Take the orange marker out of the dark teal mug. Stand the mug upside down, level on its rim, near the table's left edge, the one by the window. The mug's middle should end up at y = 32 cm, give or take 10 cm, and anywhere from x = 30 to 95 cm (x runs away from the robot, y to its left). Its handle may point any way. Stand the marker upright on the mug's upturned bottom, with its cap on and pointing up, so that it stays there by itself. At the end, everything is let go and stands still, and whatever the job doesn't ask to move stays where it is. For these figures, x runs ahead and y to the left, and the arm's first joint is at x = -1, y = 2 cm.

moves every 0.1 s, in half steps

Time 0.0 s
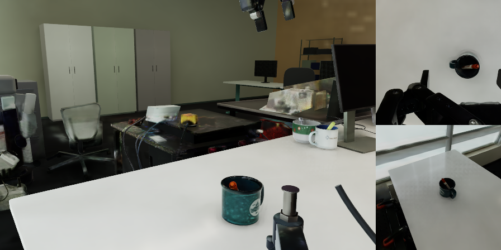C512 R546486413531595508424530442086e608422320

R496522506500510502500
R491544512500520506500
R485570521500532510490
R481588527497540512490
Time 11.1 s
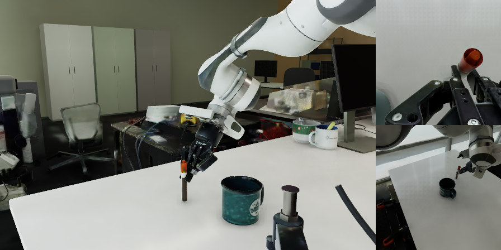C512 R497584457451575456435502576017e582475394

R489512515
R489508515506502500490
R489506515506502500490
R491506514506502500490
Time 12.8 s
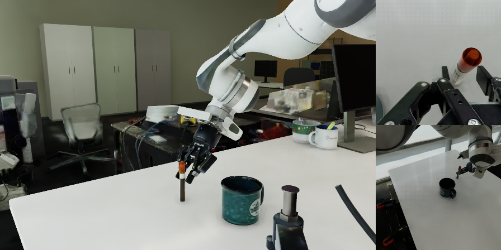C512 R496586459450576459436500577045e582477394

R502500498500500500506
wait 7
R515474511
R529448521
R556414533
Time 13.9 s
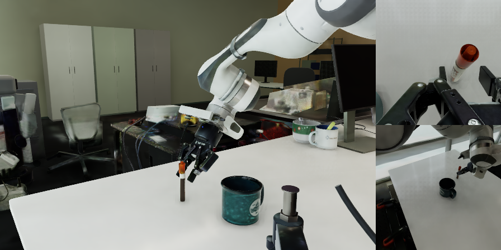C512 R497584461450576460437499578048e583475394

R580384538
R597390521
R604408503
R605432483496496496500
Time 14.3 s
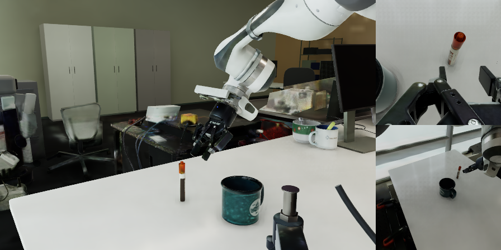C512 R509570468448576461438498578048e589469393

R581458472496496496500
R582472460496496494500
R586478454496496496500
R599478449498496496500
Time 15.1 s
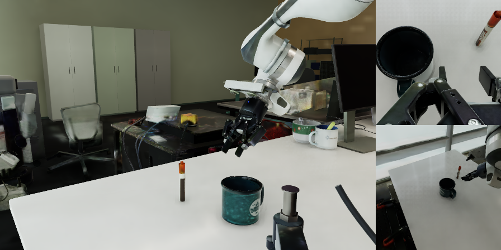C512 R532567461450576459436499577048e598456388

R578482458
R574488460
R566492463
R562494465
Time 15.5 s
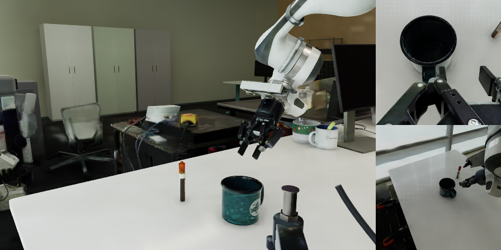C512 R542567457451576458436500577048e602451385

R555496471
R543492476
R535492482
R529492485
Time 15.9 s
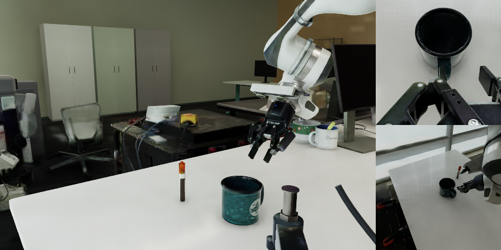C512 R549568454451576458436501576048e604450384

R525492487
R523492489
R523492489
R523490489
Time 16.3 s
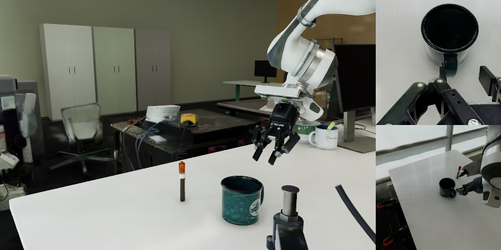C512 R552570453451576458435501576048e605449383

R520490491
R516488493
R510486494
R506484496
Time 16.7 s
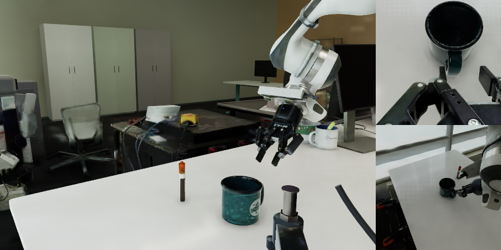C512 R553570452451576458435501576048e605448383

R504484496
R504484498
R504486498
R502490498
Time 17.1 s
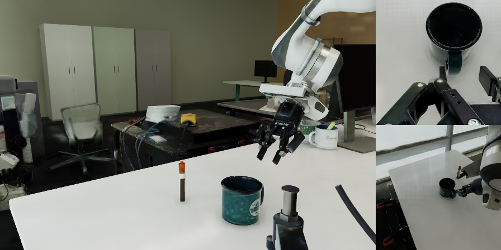C512 R554568452450576459436500577048e605447382

R500496498
hold
R496504500
R496504500
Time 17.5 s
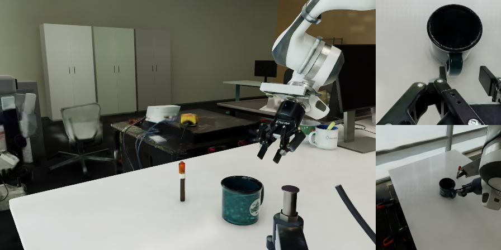C512 R554568451450576459436500577048e605446381

R498504502
R500502504
R502502504
R500502504
hold
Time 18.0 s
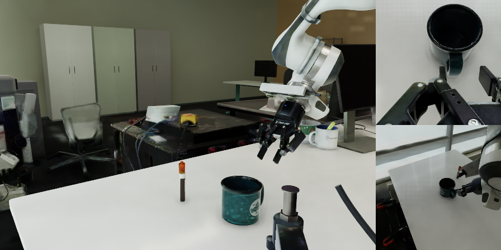C512 R554568451450576459436500577048e605447381

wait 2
R494530502500496500500
R490560502500494500500
R482584497500492500500
R478594495498492500500
R478588495498492500500
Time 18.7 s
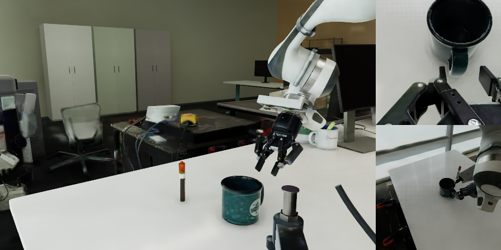C512 R552578450452577458434500575048e603450384

R482564501498494500500
R482548503
R482534503
R482526501
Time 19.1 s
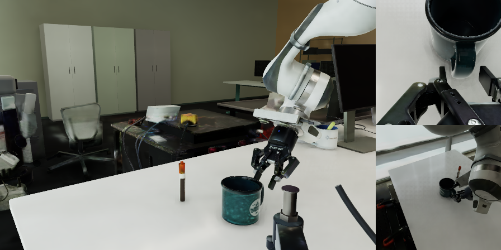C512 R550586448453577456433501574048e602455388

R480522501
R482518501
R482516499
R482516499
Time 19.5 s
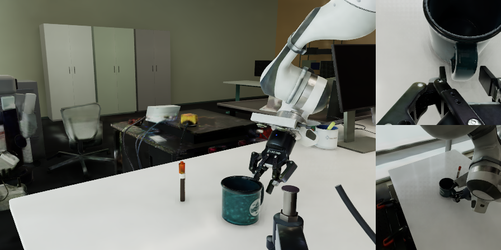C512 R549589448453577456433501574048e601456388

R482516497
R482516495
R484512497
R488508497
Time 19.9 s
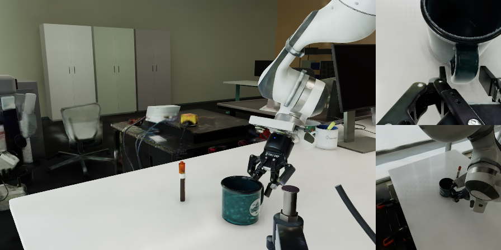C512 R548591447453577456433501574048e600457389

R490504500
R492502502
R492502502
R492502502
R492502502
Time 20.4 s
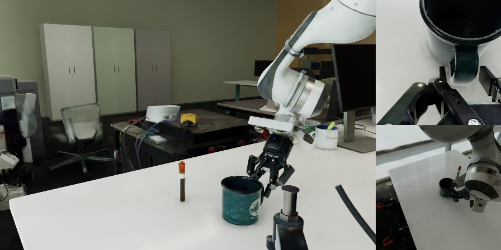C512 R547591447453577456433501574048e600457389

R494502502
hold
hold
R502498504
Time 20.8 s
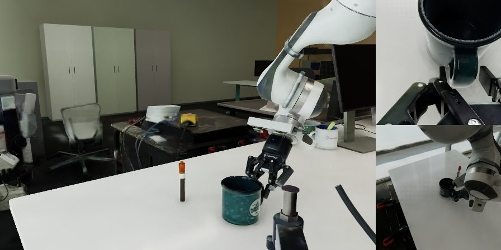C512 R547591447453576456433501574048e600457389

R502498504
hold
hold
hold
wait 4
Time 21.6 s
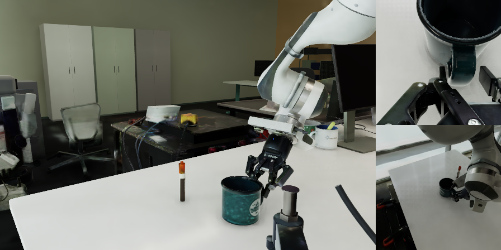C512 R547591447452576457433500574048e601458389

R502500498500498500460
R502500498500498500460
R502500498500498500460
R502500498500498500464
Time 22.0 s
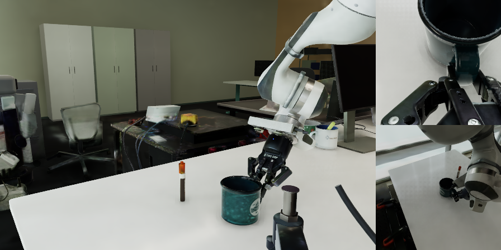C512 R547591447452576457433500574027e601458389

R502500498500500500472
R502500498500500498473
R502500498500500498473
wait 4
R496486494508500490490
R492474490517500481490
R487458483528500469490
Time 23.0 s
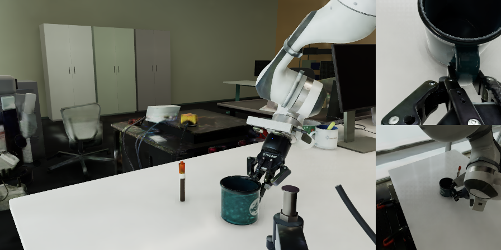C512 R546591448455579458432500573027e599456388

R483442477534500460490
R482430467540502454490
R482426461542504454490
R484428455542504454490
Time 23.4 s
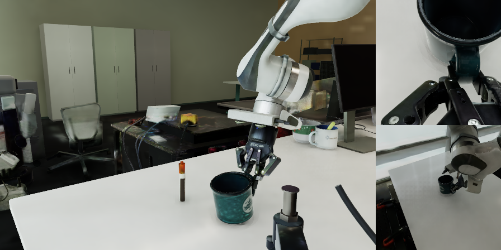C512 R540584446473593473431501572026e591446377

R486430451542504456490
R486436451542504458490
R484440451542504460490
R482446451542504460490
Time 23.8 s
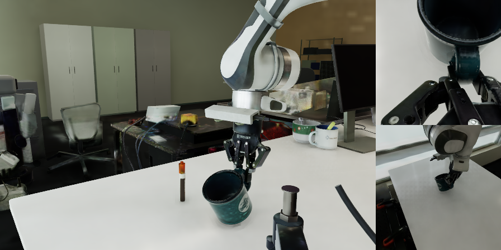C512 R536577440496600493431503572026e585438363

R478450453542504462490
R474454455544504462490
R470458456544504464490
R468464456542502464490
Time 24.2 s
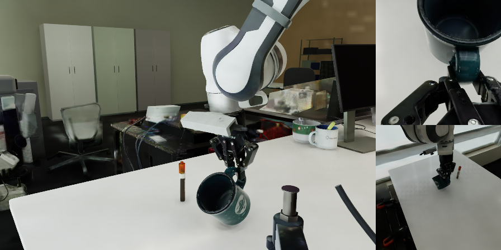C512 R531573434518597514431502573026e580435354

R466468456540502464490
R464474460540502464490
R460478464540502462490
R457484476540502464490
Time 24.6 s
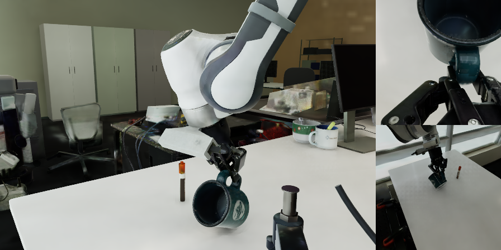C512 R526571425536588531432502573026e574436348

R457488488536500468490
R464490502527500477490
R470494509523500481490
R475496511521500485490
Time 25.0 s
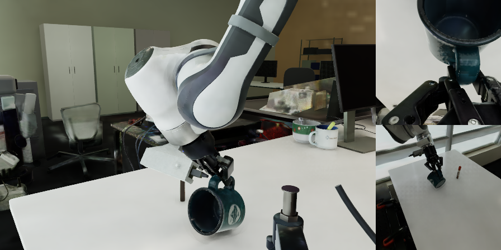C512 R521571422546578542432502573026e566440345

R481496511517500487490
R482498507515500489490
R484502505513500489490
R486502507510498490490
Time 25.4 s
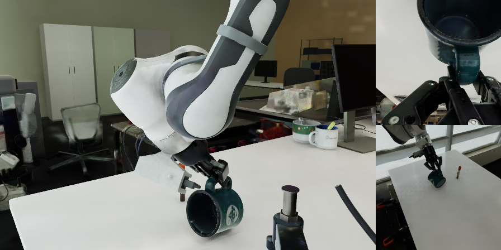C512 R519571421551573546432501573026e562442345

R488502507510498492490
R488504505510498492490
R488506505510500492490
R490506506508500494490
